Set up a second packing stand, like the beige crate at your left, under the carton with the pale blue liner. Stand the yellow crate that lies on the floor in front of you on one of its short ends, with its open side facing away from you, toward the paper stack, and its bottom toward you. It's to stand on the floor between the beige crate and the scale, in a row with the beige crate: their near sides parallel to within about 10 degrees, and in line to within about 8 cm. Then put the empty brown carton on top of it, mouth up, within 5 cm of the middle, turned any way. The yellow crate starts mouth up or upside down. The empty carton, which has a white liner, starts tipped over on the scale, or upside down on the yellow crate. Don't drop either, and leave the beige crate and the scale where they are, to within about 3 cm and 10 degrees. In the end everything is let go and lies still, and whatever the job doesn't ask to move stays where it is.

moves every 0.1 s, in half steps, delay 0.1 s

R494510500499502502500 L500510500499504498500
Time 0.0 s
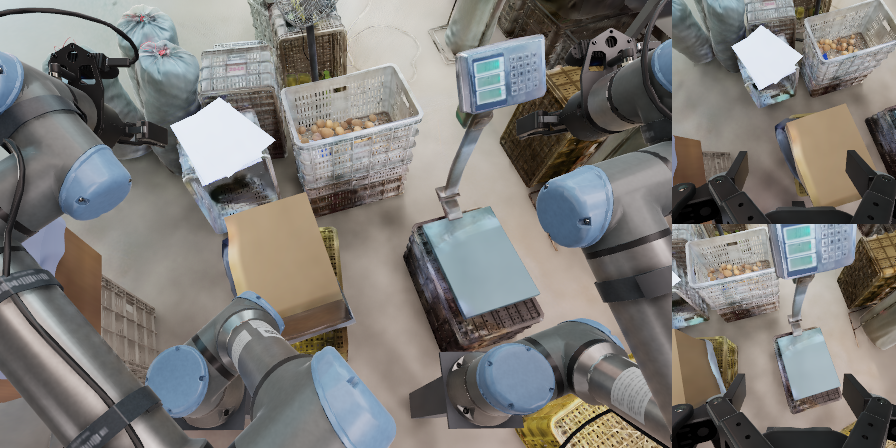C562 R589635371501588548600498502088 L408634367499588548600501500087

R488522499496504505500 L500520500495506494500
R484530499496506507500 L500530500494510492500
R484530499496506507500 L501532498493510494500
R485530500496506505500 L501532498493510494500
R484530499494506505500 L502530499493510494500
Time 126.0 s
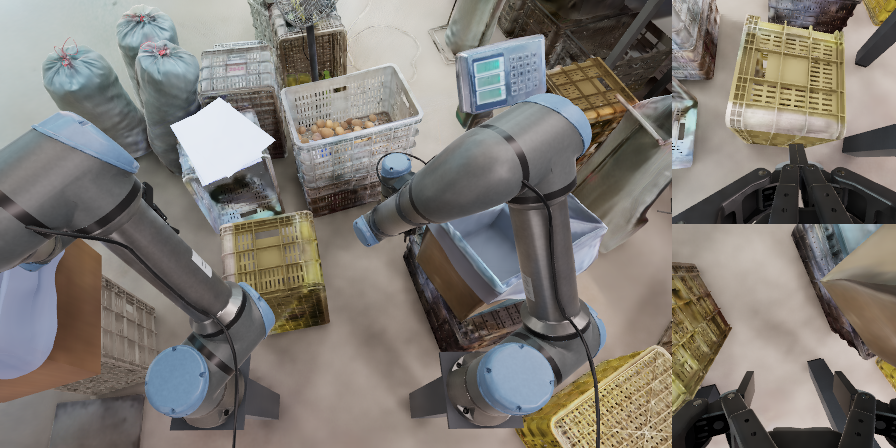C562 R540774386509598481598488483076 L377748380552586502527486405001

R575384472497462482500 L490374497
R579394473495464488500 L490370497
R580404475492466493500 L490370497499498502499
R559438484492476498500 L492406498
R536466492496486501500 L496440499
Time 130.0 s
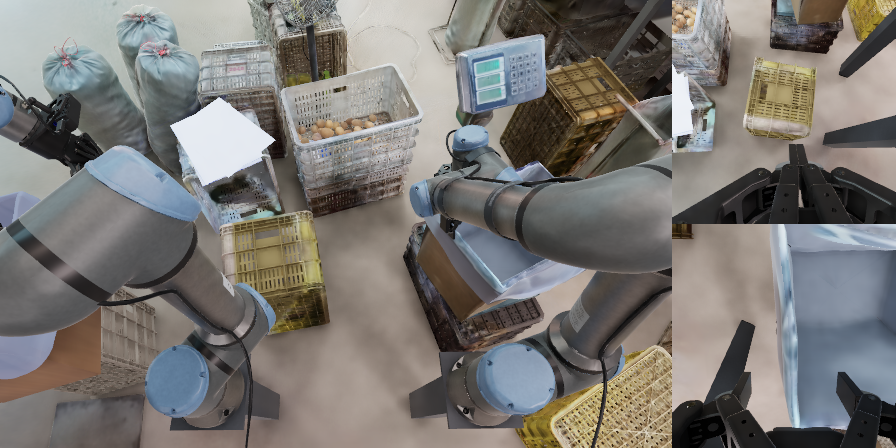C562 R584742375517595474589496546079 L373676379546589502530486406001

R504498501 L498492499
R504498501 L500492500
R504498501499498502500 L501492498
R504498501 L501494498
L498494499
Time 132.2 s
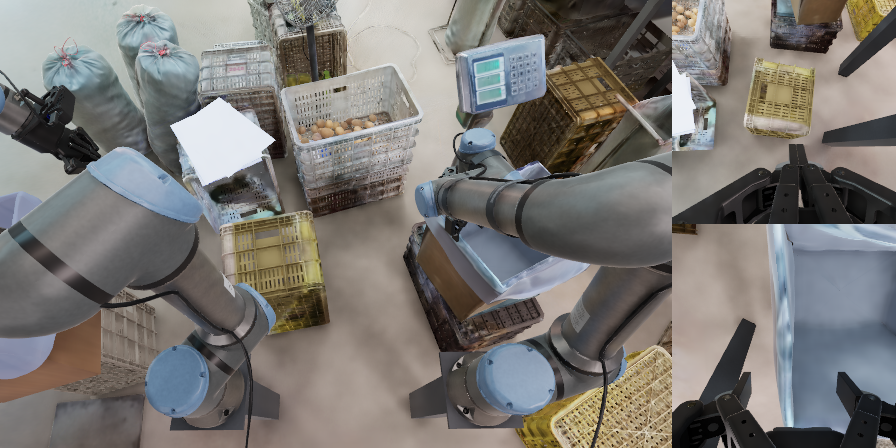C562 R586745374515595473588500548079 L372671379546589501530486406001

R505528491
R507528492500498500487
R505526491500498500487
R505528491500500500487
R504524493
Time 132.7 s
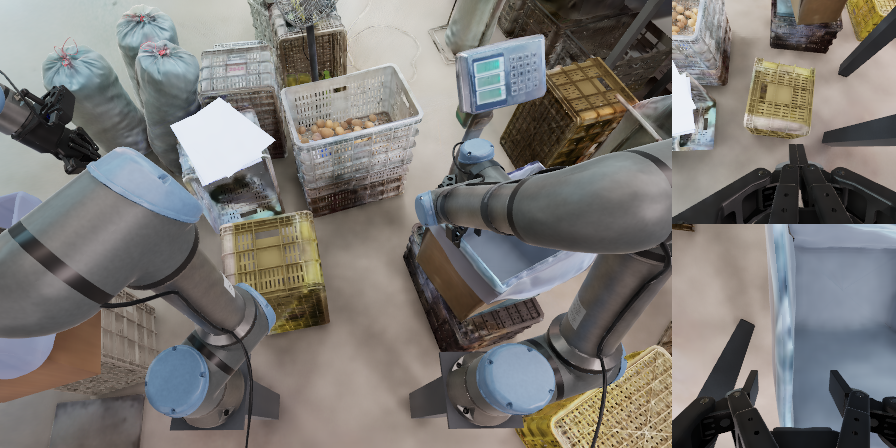C562 R588752372515595473587500549067 L372671379546589501530486406001

R504522493
R504520493
R504518493
R504514495
R504512495500500500487
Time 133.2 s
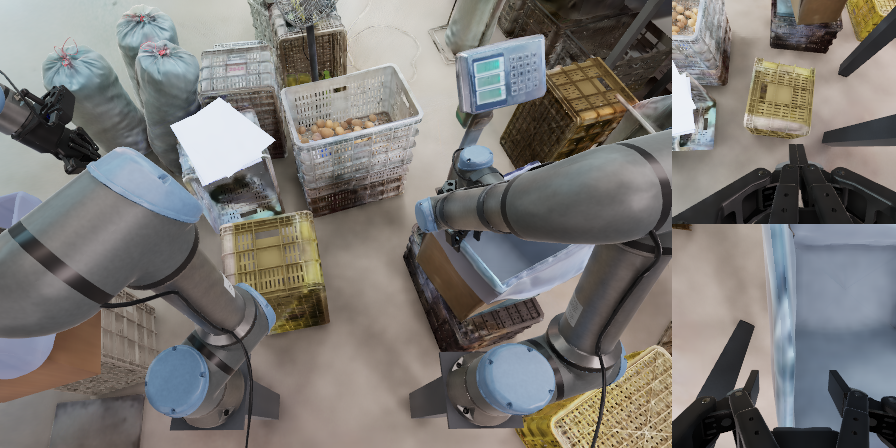C562 R588756371515595473588500548066 L372671379546589501530486406001

R503512497500500500487
R504512495500500500487
R501512496
R502510494
R501510496
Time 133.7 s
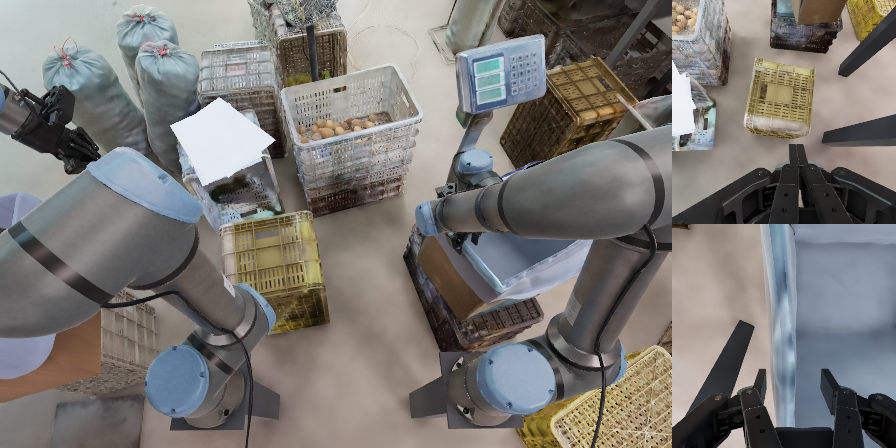C562 R589759370515595474588500548053 L372671379546589501530486406001

R503508497
R503508497
R503506497
R501506496498500499483
R501506498498500499483
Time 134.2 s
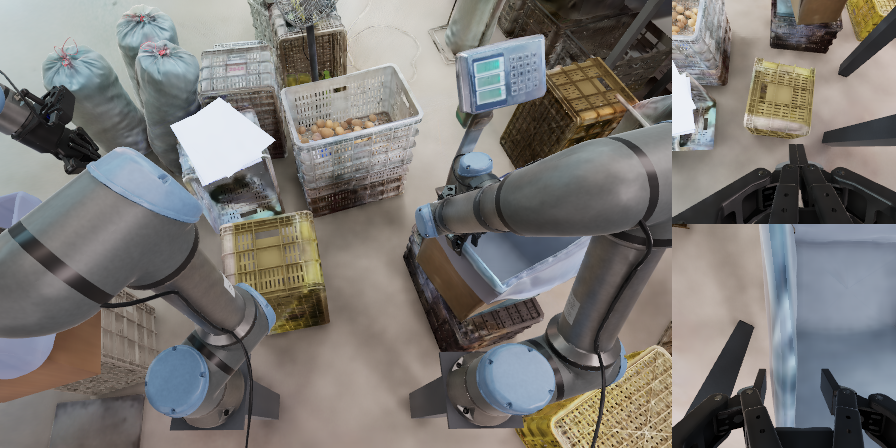C562 R589760370515595473588500548053 L372671379546589501530486406001

R501506498500500500483
R502506499
R502506499
R503506497
R501502498498500499465
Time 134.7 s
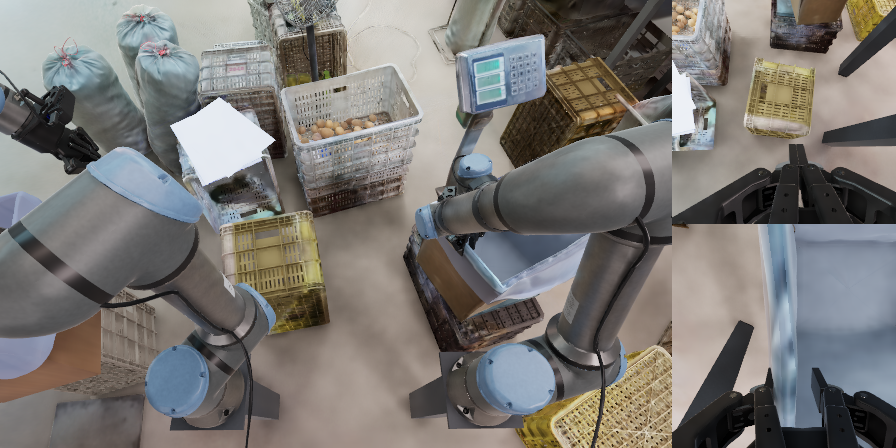C562 R589762369515595473588500548036 L372671379546589501530486406001

R501500498500500500465
R500498500500500500465
R500496500500500500480
R500492500500498500494
R500492500500500500495
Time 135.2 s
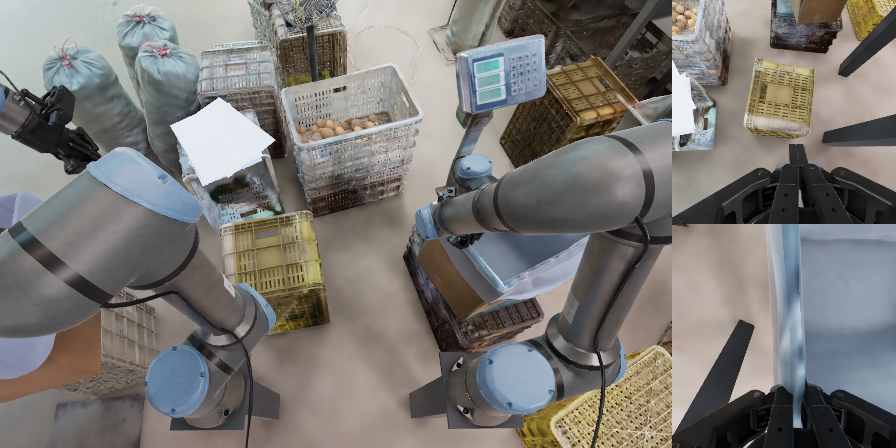C562 R589762369515595473588500548006 L372671379546589501530486406001

R499494502500500500495
hold
hold
hold
hold
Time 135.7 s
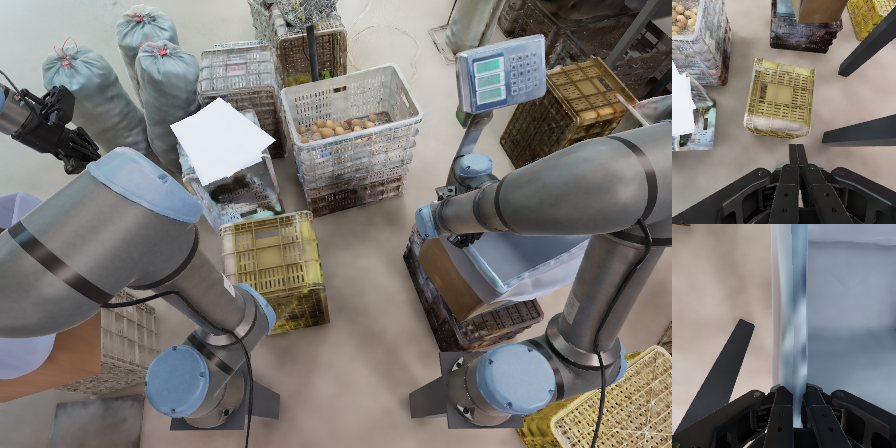C562 R589761369515595473588500548006 L372671379546589501530486406001

R500486500
R500474500
R492458485502496501495
R483454472502492501495
R480464463500490500495
R482478470500490500495
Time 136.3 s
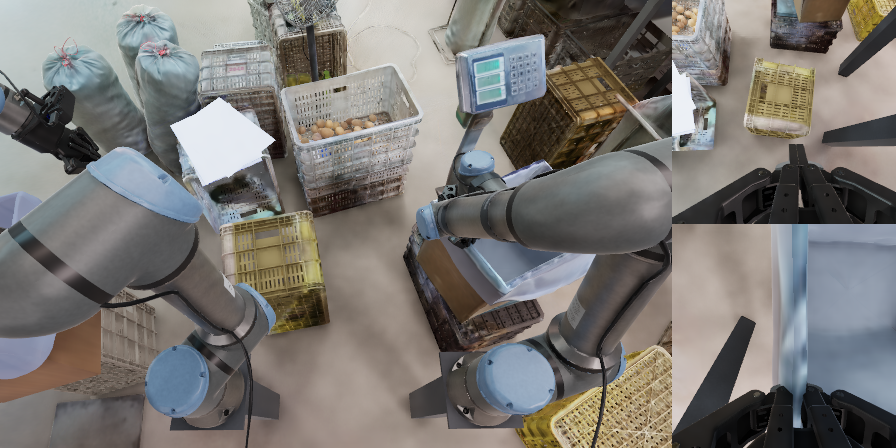C562 R588755367515595473587500550006 L372671379546589501530486406001

R483488472500492500495
R483488472500492500495
R485488473500492500495
R486488471500492500495
R485488473500492500495
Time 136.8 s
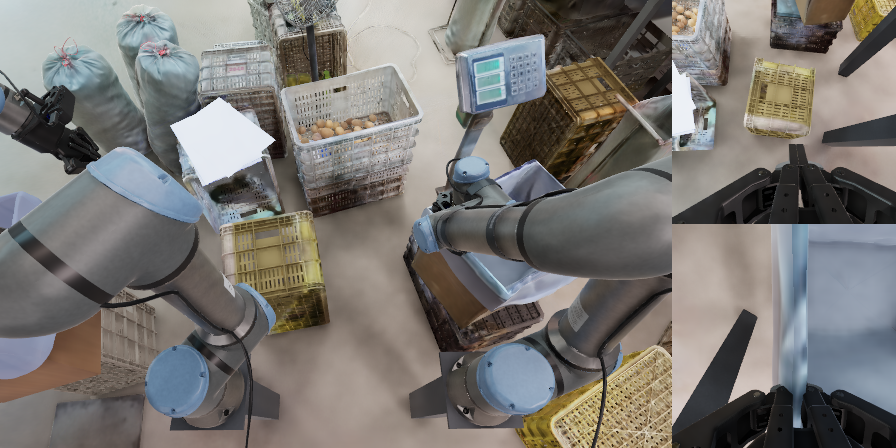C562 R584751359517595474583500556006 L372671379546589501530486406001

R484488475500492500495
R484490475500492500495
R485490473500490500495
R483492472500490500495
R483492472500490500495
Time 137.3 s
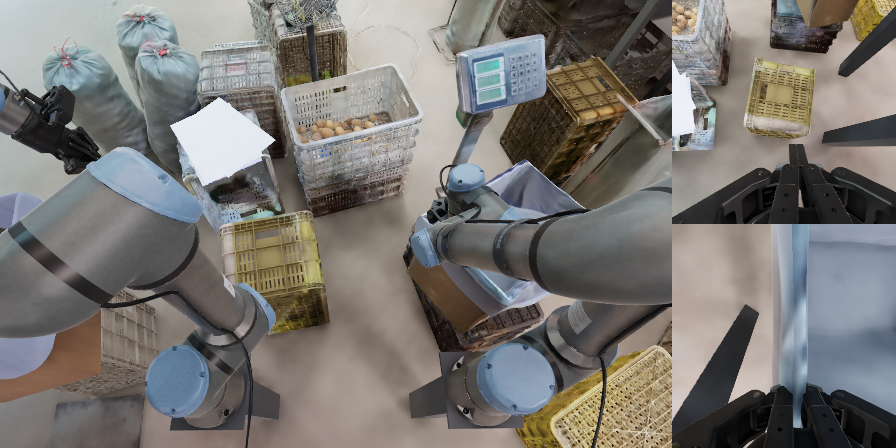C562 R580749354519595475579500562006 L372671379546589501530486406001

R481492472500490500495
R481490472500490500495
R481490472500490500495
R484492475500492500495
R484492477500490500495
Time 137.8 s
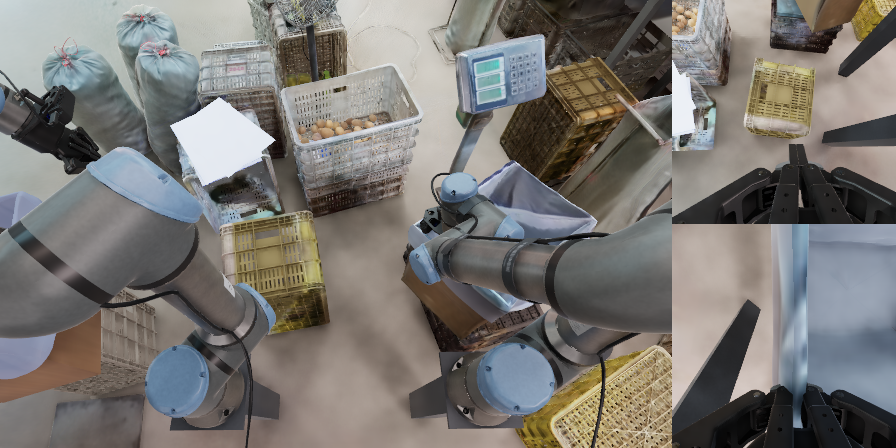C562 R576747348521595477574500567006 L372671379546589501530486406001

R484490477500490500495
R480488475500488500495
R481490474500490500495
R480490475500488500495
R481490474500488500495
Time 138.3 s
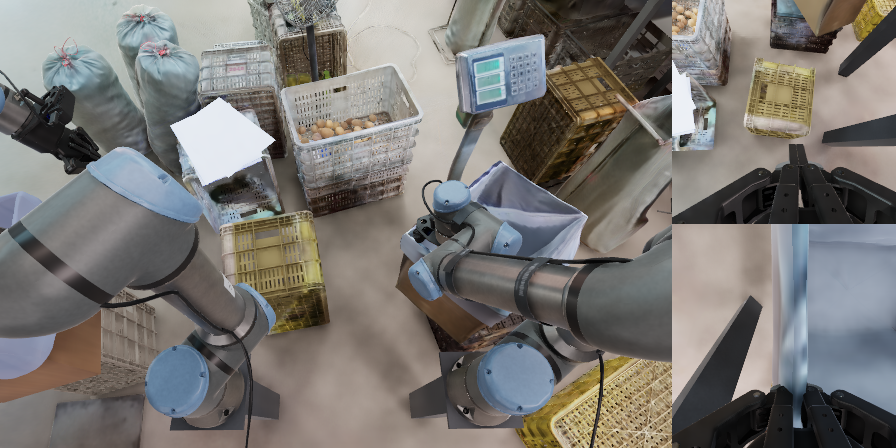C562 R572745342522595479568500573006 L372671379546589501530486406001

R480488475500488500495
R483490478500490500495
R483490480500490500495
R481488480500490500495
R477486479500488500495
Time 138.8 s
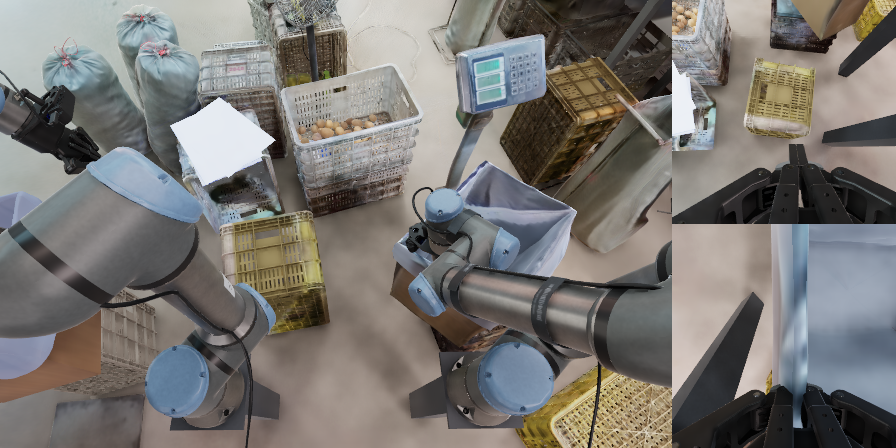C562 R568742337524595481562500579006 L372671379546589501530486406001

R479484479500488500495
R479484479500486500495
R479484479500488500495
R476486481500486500495
R484490485500490500495
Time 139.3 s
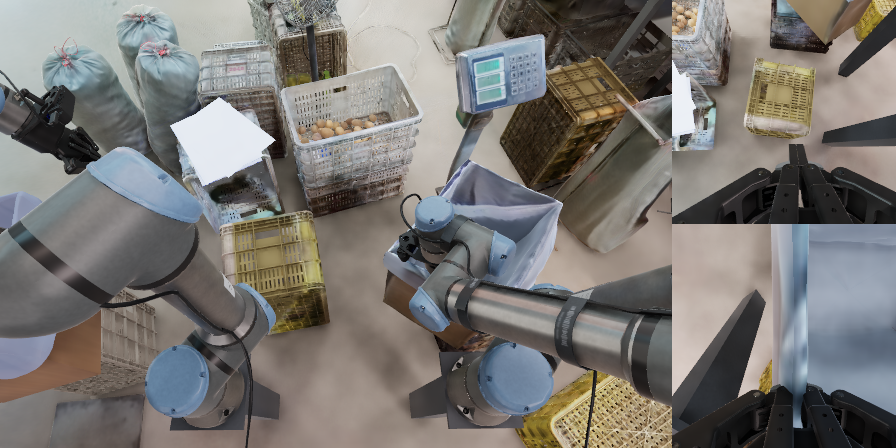C562 R563739333526595483554500584006 L372671379546589501530486406001

R465472477500478500495
R447452468500466500495
R424430468502454501495
R426428476502454501495
R429426492500454500495
